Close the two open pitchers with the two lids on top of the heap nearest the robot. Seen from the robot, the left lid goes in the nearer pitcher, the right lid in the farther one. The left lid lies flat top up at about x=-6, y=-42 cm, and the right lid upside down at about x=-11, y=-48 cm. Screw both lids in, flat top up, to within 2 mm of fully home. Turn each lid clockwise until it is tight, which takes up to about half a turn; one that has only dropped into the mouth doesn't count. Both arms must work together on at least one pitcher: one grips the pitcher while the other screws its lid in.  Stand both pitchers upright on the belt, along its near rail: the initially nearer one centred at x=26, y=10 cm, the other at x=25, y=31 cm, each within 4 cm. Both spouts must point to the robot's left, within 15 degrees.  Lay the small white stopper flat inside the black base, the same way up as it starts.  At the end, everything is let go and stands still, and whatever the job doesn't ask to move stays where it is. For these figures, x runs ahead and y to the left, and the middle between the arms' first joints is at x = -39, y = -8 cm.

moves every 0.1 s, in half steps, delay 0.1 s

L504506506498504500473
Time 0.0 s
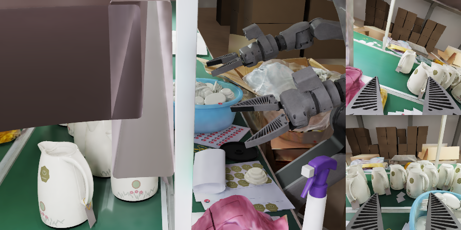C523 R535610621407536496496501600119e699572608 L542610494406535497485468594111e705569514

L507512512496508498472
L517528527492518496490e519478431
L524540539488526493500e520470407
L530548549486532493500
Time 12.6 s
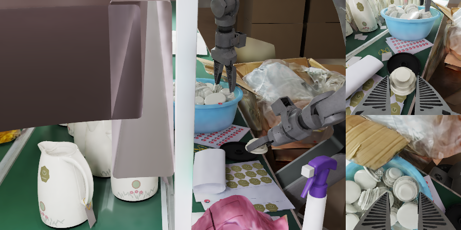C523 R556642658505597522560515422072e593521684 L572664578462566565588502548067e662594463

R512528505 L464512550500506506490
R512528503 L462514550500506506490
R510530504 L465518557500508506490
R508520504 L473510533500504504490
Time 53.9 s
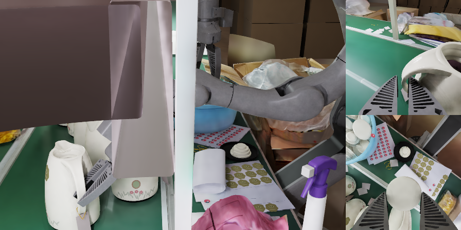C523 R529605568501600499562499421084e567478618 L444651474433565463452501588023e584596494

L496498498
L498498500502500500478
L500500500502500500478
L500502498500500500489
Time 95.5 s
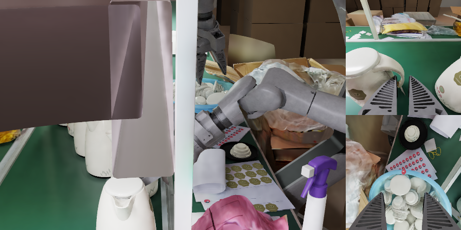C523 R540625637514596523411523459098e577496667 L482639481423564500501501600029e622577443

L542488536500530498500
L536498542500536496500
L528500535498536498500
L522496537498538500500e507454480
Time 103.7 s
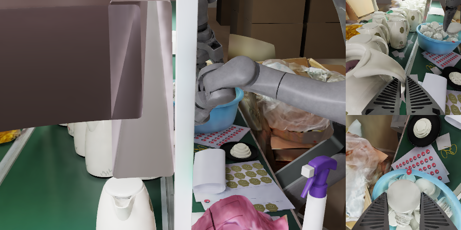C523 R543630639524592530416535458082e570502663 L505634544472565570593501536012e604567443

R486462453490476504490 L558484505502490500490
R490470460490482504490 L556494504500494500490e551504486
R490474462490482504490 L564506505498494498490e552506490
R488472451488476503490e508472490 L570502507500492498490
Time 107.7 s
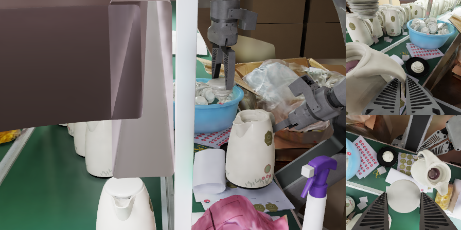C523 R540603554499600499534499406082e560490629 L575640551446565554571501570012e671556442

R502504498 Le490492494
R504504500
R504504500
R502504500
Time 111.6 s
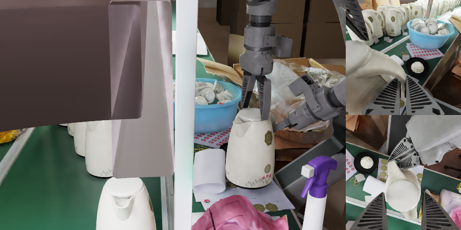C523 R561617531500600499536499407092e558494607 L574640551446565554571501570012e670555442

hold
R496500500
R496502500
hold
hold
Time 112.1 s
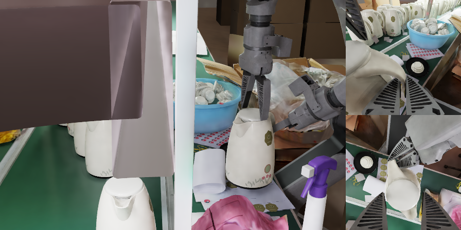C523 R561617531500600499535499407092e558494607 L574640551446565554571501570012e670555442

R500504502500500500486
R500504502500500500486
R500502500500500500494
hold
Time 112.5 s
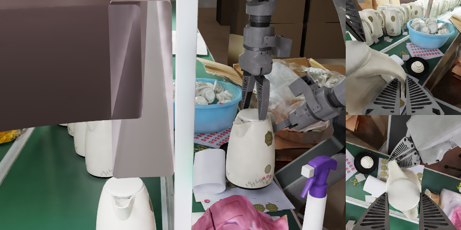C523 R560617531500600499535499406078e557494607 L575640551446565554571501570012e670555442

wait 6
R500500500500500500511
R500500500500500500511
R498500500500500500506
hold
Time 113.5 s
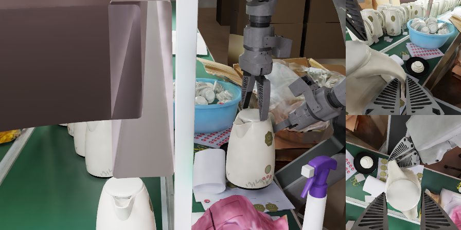C523 R560618531500600499535499406088e557494606 L575640551446565554571501570012e670555442

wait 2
R500502502
R500504502
R500504502500500500490
R500504502500500500490
hold
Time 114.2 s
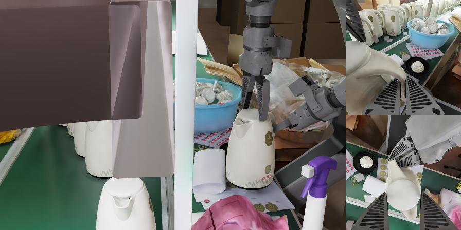C523 R560618531500600499536499407079e557495606 L575640550446565554571501570012e670555442

hold
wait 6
R500502500500500500508
R500502500500500500508
hold
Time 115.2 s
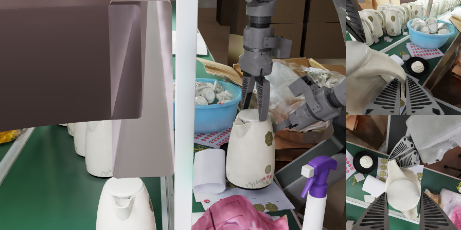C523 R560618531500600498536498407085e557495606 L574640551446565554571501570012e670555442

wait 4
R500502500
R500502500502500500495
R500502500500500500495
R502500500500502500495
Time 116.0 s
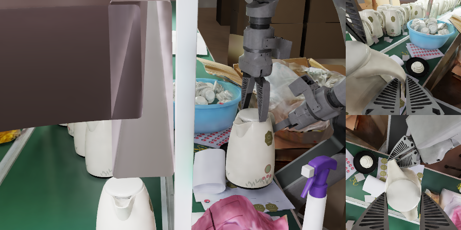C523 R560619531500600499536499407081e557495606 L575640551446565554571501570012e670555442

hold
hold
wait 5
R500500500500514500495
R500500500500530500509
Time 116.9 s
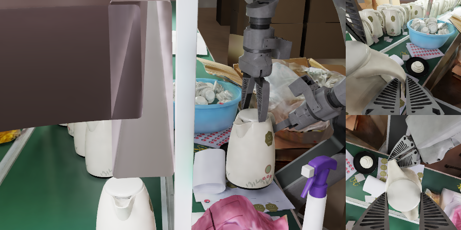C523 R560619531500600499528499404081e558494606 L575640551446565554571501570012e670555442

R500500500500548500500
R500500500500560500500
R498500500500562502500e500500502
R498500500500562502500e496508500
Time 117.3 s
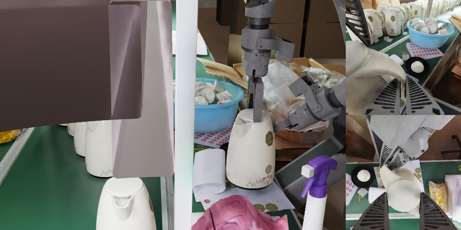C523 R560619531499600499485499401081e559493606 L575640551447565554571501570012e670555442

R498502500500564500500
R498502500500564500500
R498502500500564502500
R496502502502564502500
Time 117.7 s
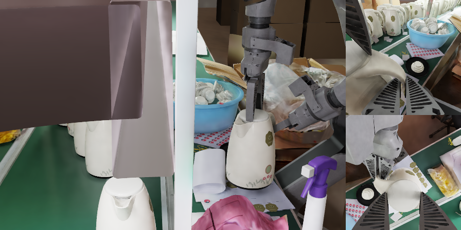C523 R560618530500600499445499416080e558494604 L575640551447565554571501570012e670555442

R494502502502562502500e485536487
R492504504502564502500e478546491
R496506506502566500500
R494504504502564500500
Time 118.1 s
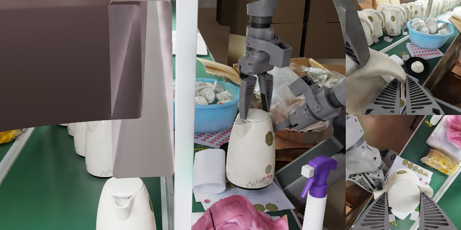C523 R560618530499600500410500456080e556500601 L575640551447565554571501570012e670555442

R494504504502564500500
R494504504502564502500
R496504504502562502500e519466489
R494502508502564502500e528446491
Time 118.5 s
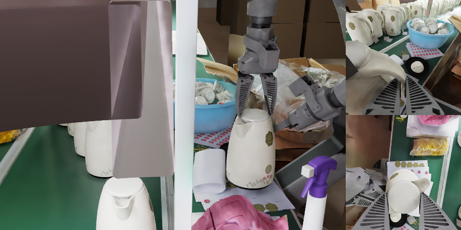C523 R560619530500600501400500502081e557500599 L575640551447565554572500570012e670555442

R492496500500552502500 L496498496
R494496498500538502500 L494498496
R496498498500520502500 L494498496
R496500500 L496498498
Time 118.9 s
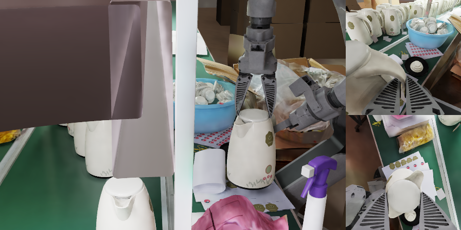C523 R559618530499600501403499525081e560494598 L575640551447565554571500570012e670555442

hold
hold
hold
R500502502500500500518
R500500502500500500518
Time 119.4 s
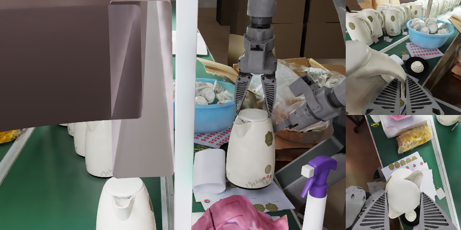C523 R559619531499600502403499525089e560494597 L575640550446565554571501570012e670555442

R496500500500500500510
hold
hold
hold
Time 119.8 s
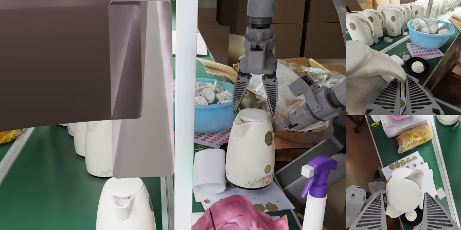C523 R559618531500600502403499525098e561492599 L575640551446565554571501570012e670555442

hold
R498474506
R498450510
R491440524
R488442542
R488454540
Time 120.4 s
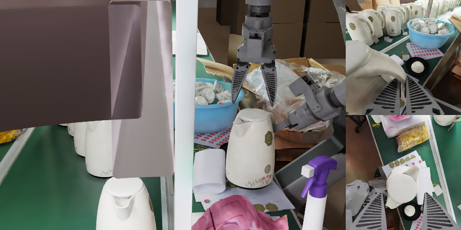C523 R558608537500600502403499525098e561489605 L575640551446565554571501570012e670555442

R486468545 L492486498500498500490
R483474559 L484470497500496500490e494502498
R483474565 L480462497500494500490e494506498
R481476567 L466466495498490500490
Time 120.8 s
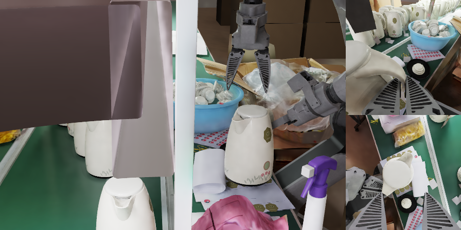C523 R554603548500600502403499524098e562486616 L572634550445565552569500572012e669559443

R481480569 L450470494498486500490
R481482569e515486565 L438468491498486504490
R481484567e519484563 L424474491498484504490
R481480563 L418486490500480504490
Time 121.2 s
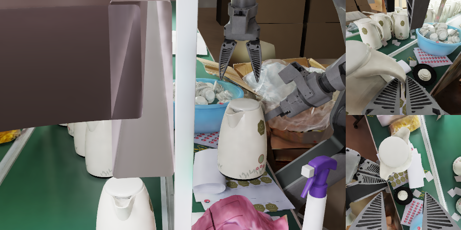C523 R550600562500600502403499524098e563485629 L561631549440566545561501580012e664572447

R481482567 L410484490500480506490e432600539
R488490544 L440490491500488504490e445548514
R492492540e521488533 L442492491498490504490
R490490554e526486543 L434500491500484500490
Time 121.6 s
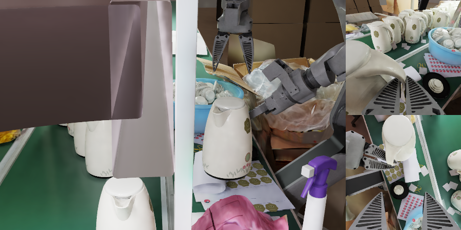C523 R548599574500600502403500525098e566485639 L549630547435566538552502585012e654588453

R480482555 L420496490500480500490e430572549
R487488533 L444494494500488502490e443530516
R495492530 L442494491500490504490
R493492534e527482523 L434502489500484500490
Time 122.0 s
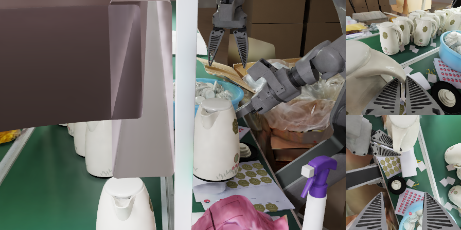C523 R545597582500600502403500525098e569484646 L536630545431566531542502591012e643598461

R492492538e533478523 L426502491500482500490
R489488518 L452496498502490500490e446504500
R494492508 L452498496502492500490e443490481
R494496508e522478501 L435504485498488500490
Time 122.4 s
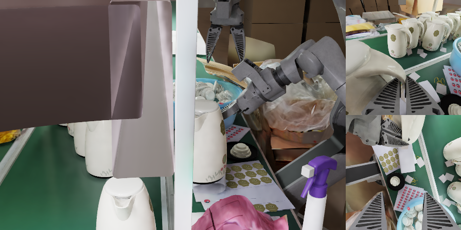C523 R544596587500600502403500525098e573482649 L525630544429566524534502594012e634603468

R495496512e526470499 L425502485498484502490
R492490502 L454500500500492500490e476530555
R494494498 L454502496500490500490
R496498496 L438506489500486500490
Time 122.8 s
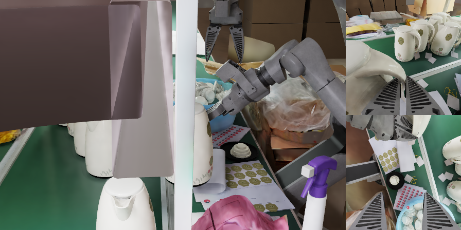C523 R544595588500600502403500525098e576479649 L514630542426565518526502597012e627607474

R498498496e519474487 L430506491500486500490
Re521470485 L456502496500492500490
R494494496 L454502494500492500490
L440506489500488500490
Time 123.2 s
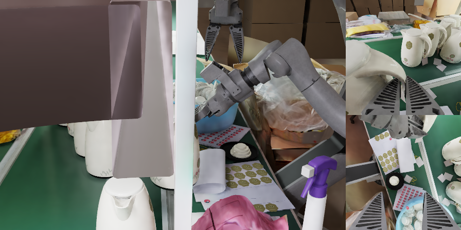C523 R543595587499600501403499525098e578477647 L502632539425565511517502599012e619609482

L426504489500486500490
Re515480489 L452500496500492500490
Re517478489 L452498496500492500490
R498496498 L438504491500488500490
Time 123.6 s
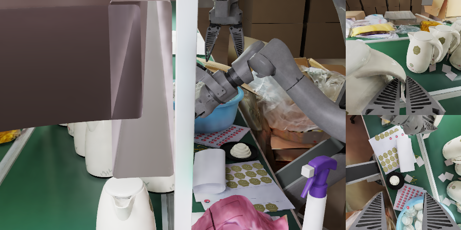C523 R543595587499600502403499525098e578475647 L490633537425566505509502600012e612609487

L428502489500486500490e454496540
L454500494500492500490e472500537
L456506500502492500490
L442518493500488500490
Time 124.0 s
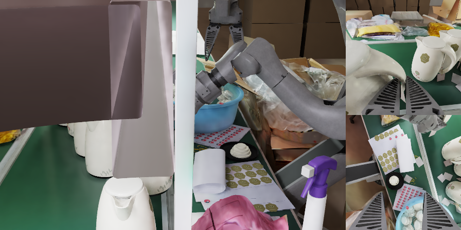C523 R543595588499600502403499525098e579474646 L481634535424565500502502600012e605608492

L434516489500488500490
Re508490492 L442530493500492500490e469490521
Re508490492 L448546492500492500490e481494517
L466548502
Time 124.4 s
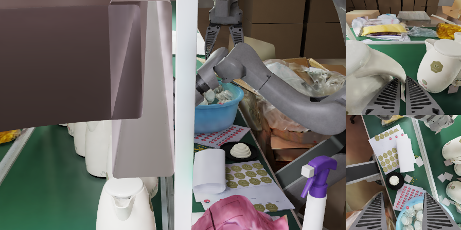C523 R543595588499600502403499525098e580473646 L468642532425565494494501600012e600606494

L478540499
L486542495498498500490
L494536496e506504510
L498526500e509506512
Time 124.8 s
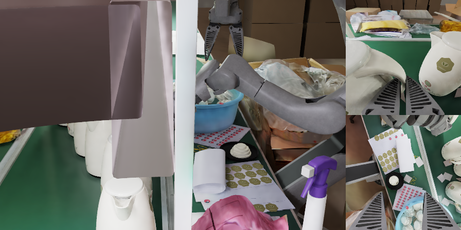C523 R543595588499600502403499525098e580473645 L465649532424565493493502600012e599605494

L502518504500500500519
L502508502500500500519
L502504502500500498516
L504506502
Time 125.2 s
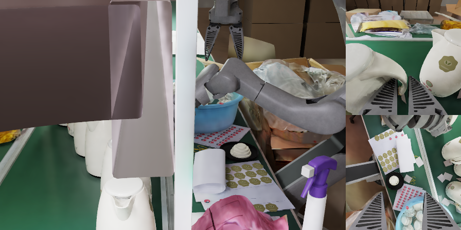C523 R543595588499600502403499525098e580473645 L465649532424565493492502600029e600606495

L504508500
L504508500
L504508500
L516496501
L528482501
